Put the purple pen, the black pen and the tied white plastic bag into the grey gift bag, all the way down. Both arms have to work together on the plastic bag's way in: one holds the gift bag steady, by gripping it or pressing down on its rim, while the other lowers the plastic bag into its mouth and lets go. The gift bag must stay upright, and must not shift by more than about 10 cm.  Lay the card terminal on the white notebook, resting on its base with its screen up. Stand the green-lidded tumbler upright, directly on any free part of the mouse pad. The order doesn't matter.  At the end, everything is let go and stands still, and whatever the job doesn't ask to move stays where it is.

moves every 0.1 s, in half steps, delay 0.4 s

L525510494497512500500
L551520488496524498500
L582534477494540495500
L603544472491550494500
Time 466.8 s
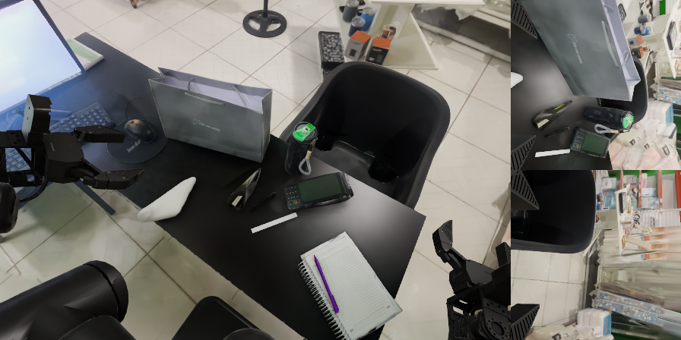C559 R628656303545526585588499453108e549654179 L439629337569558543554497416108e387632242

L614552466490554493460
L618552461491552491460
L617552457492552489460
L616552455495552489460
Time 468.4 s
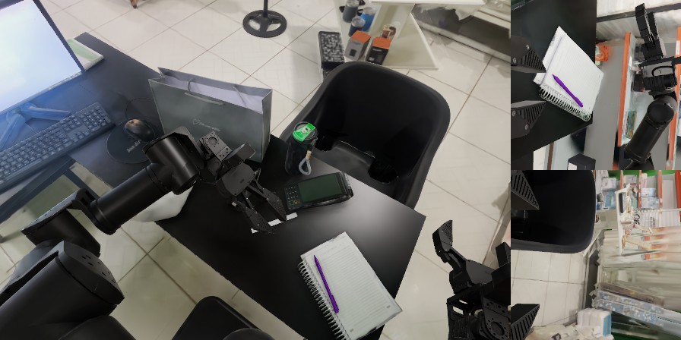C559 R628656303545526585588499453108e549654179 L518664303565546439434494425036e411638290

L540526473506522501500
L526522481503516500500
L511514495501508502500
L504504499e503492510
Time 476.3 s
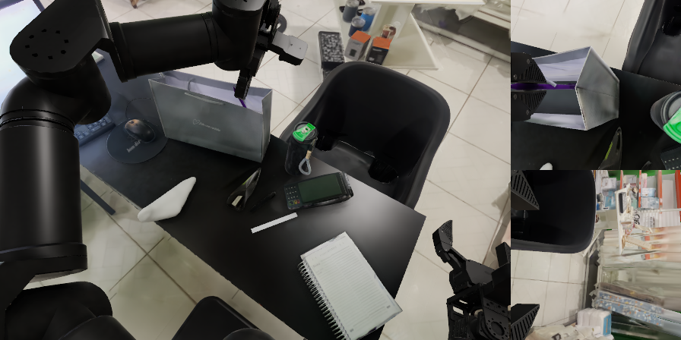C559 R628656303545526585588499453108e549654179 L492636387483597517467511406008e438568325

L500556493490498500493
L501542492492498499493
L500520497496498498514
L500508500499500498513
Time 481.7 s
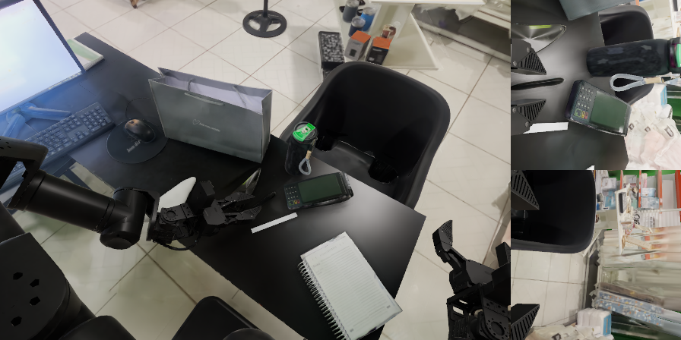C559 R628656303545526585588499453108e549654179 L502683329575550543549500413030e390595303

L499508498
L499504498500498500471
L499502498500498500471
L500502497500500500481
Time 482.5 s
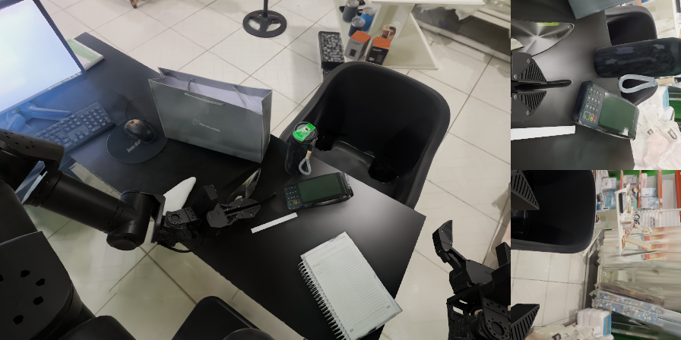C559 R628656303545526585588499453108e549654179 L502687329575550543550501413009e394597306

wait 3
L496476505503506500492
L494450509506510501492
L491424531519526499492
L493414545530544498492
L482412567538548497492
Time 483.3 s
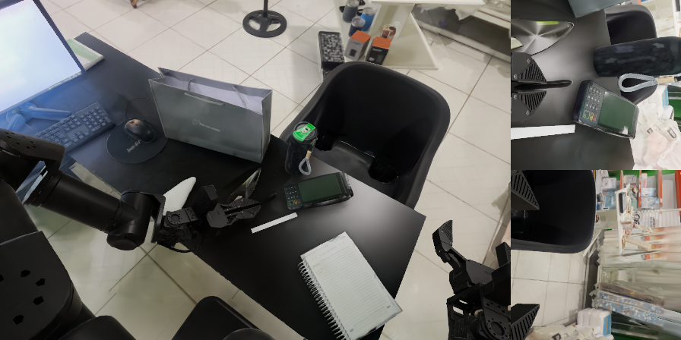C559 R628656303545526585588499453108e549654179 L501687328576551541547501412009e392596304

L485406568538550495492
L487396571539552496492
L491390569538552497492
L496378572537550500492
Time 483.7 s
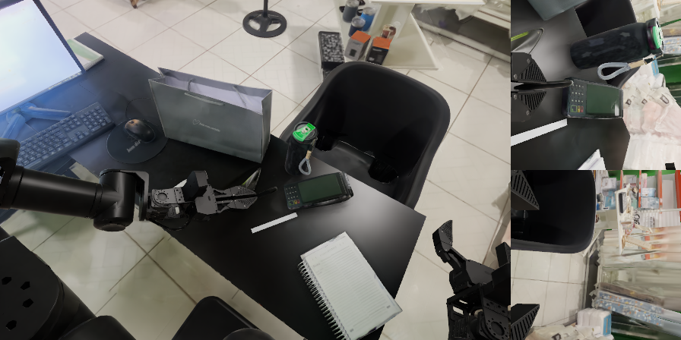C559 R628656303545526585588499453108e549654179 L499675332584546528524513404009e385591297

L501374569538550505492
L505366571538546512492
L507368571539540519492
L508372576538534529492
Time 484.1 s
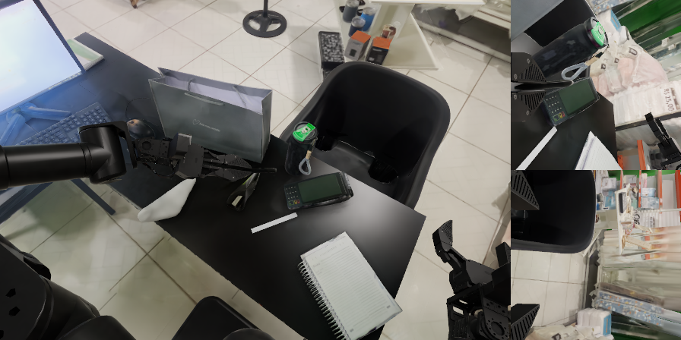C559 R628656303545526585588499453108e549654179 L497655343591541502486537408009e385590298

L507378577538528539492
L505390575539518546492e572472551
L501404573538514549492e580472548
L499424570536510553492
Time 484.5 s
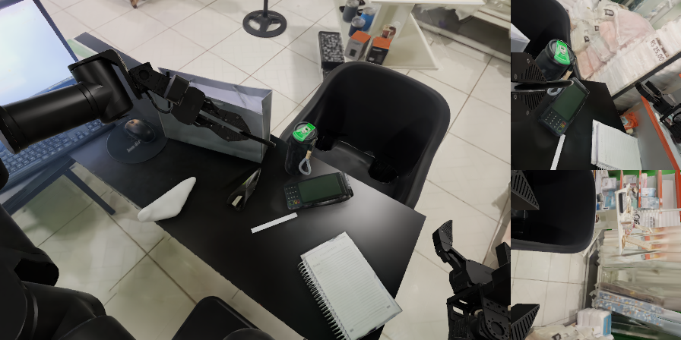C559 R628656303545526585588499453108e549654179 L496633356582555484451552430009e394586307

L499434567537508550492
L492452560533506548492
L490464557531504546492
L489480545525504538492
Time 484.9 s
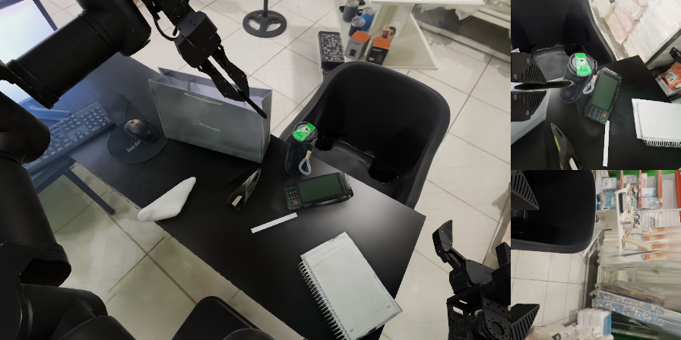C559 R628656303545526585588499453108e549654179 L495616370552585491424542451009e409579318

L492488536521504532492
L490498527516502523492
L497502517511502515492
L496500508505502506492
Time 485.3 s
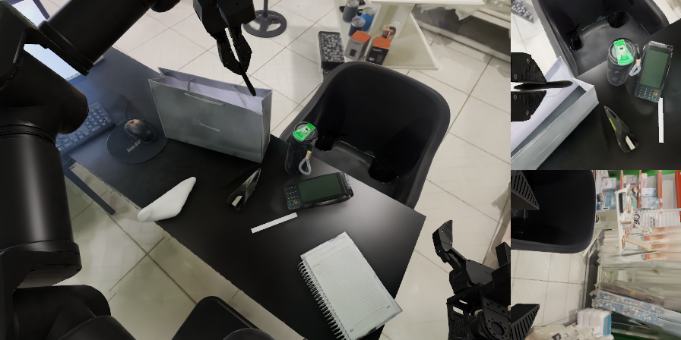C559 R628656303545526585588499453108e549654179 L493608383519598511410522463009e426571323

Le500486497
L498496501e498486497
L497496502
hold
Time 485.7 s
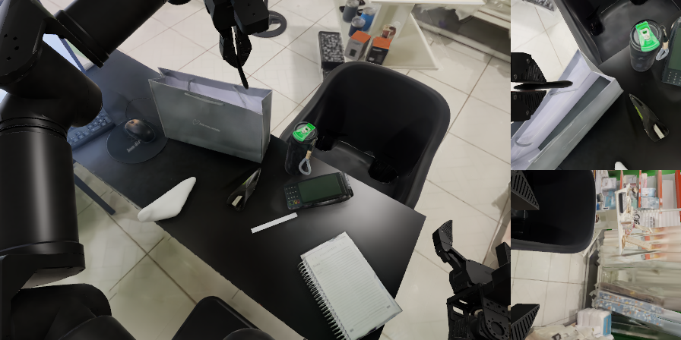C559 R628656303545526585588499453108e549654179 L491608387505598520407512465009e432568324

L502496499
hold
hold
L500524497498500501492
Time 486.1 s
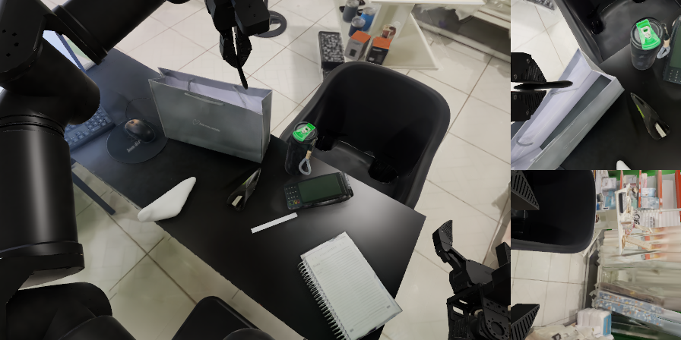C559 R628656303545526585588499453108e549654179 L491608388504598521407511466009e432566324

L502550496494502502492
L499578496491504504492
L500590497489502505492
L502594496488500504492
L505594496488500504492
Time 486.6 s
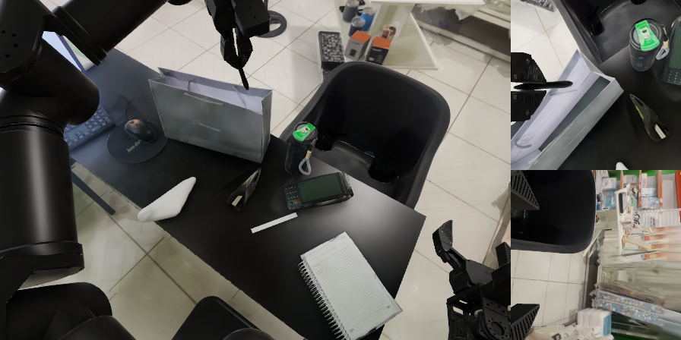C559 R628656303545526585588499453108e549654179 L491610387504598520407511466009e432567324

L500594497488500504492
L501594494488502504492
L498594494488500504492
L500594493488500504492
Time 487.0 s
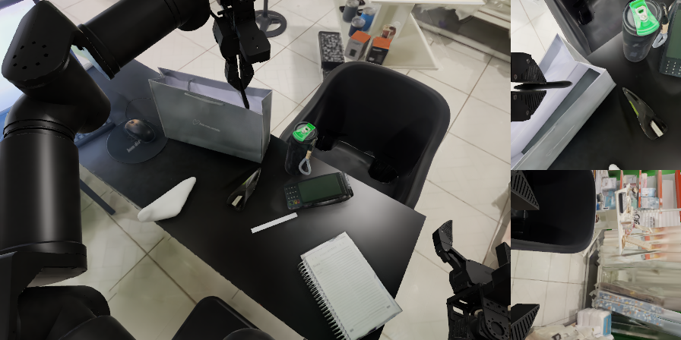C559 R628656303545526585588499453108e549654179 L492628387502599513406507467009e434573325

L500586493490500503492
L498578494490498503492
L496558495491498501492
L496544495494498502492
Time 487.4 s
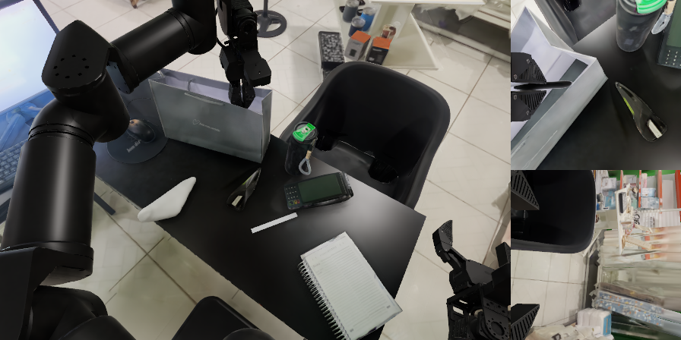C559 R628656303545526585588499453108e549654179 L493648386500600504405502468009e441581326

L499522498497500500519
L502508499500500500519
L500502500500500500516
L500500500500500500507
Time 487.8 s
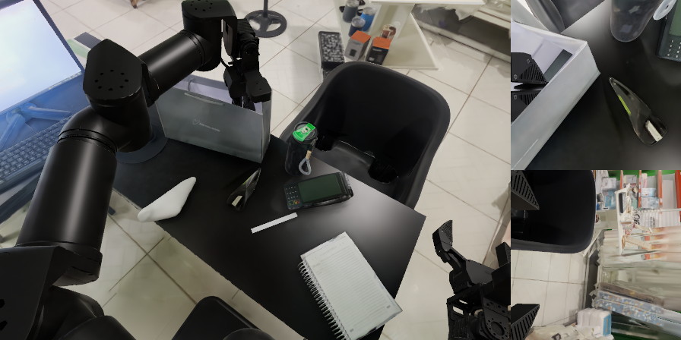C559 R628656303545526585588499453108e549654179 L493660385499600499405499468009e448586326

hold
hold
hold
hold
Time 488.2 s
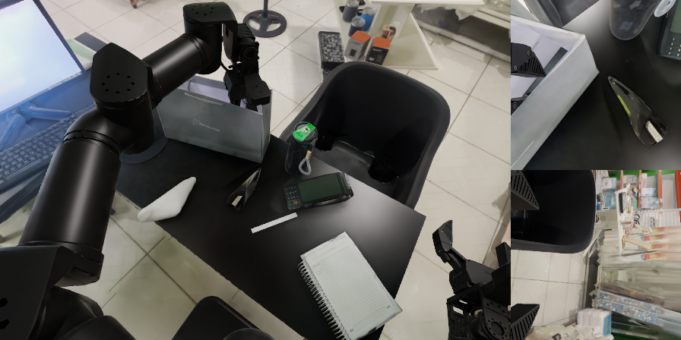C559 R628656303545526585588499453108e549654179 L492661385499600498405499468026e449587326

hold
hold
hold
hold
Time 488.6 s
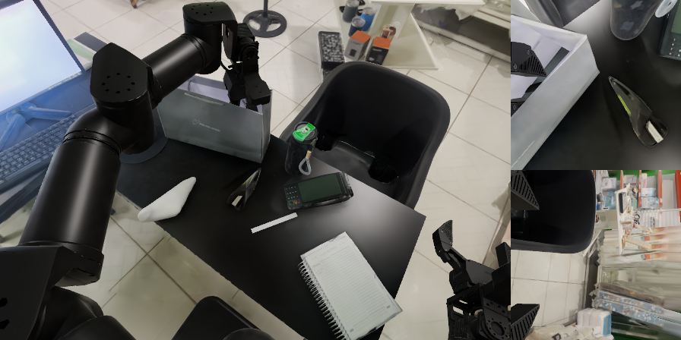C559 R628656303545526585588499453108e549654179 L492661385499600498405499467026e448587326

L500470503503500500500
L499440506507500500500
L501406509512500496500
L501388509515500497500
L501378509516502495500
L502376506516502495500
L476404480501490477500
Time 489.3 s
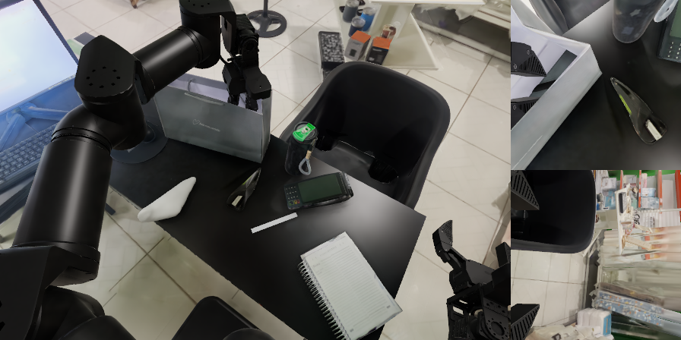C559 R628656303545526585588499453108e549654179 L492654385499600501406500467026e444583326

L454430457488480459500
L422470443479470451500
L425492428476470446500
L415520424472464448540
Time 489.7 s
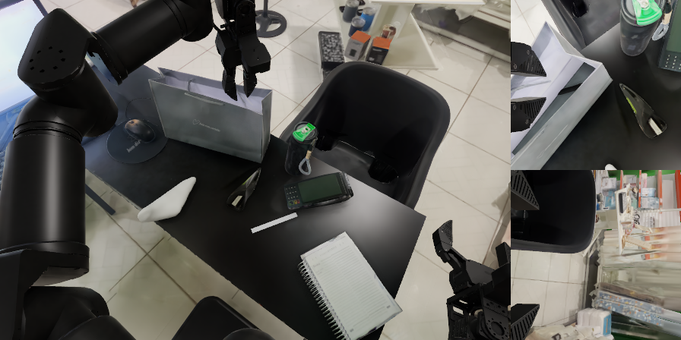C559 R628656303545526585588499453108e549654179 L492631385504599510406507466026e432575324

L413534422472462451540
L411550419473458456532
L411564419472452458514
L415574414473448463505e414490352
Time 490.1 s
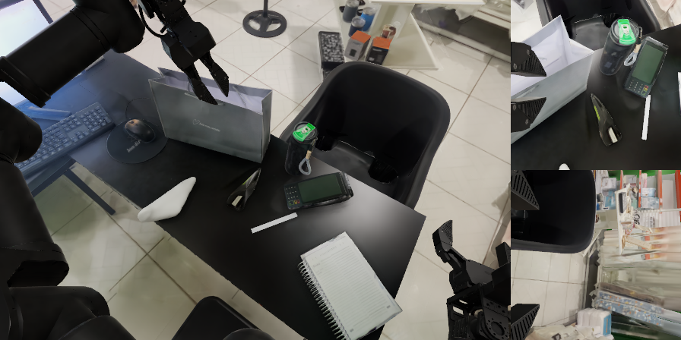C559 R628656303545526585588499453108e549654179 L477625374539592499424532443031e402580312

L416582415472446466500e435472357
L414588412473446473500
L416590412473442473500
L425582414476440473500
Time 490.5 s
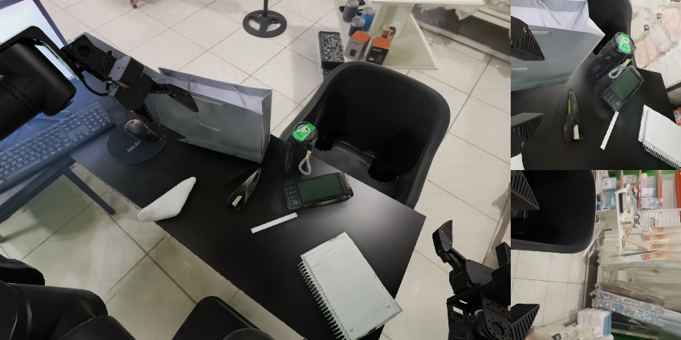C559 R628656303545526585588499453108e549654179 L458636356572570504467539414067e377586282

L428580414476440473500
L436574418478442474500e505498398
L439568426481444474500e512504407
L449558433484454477500
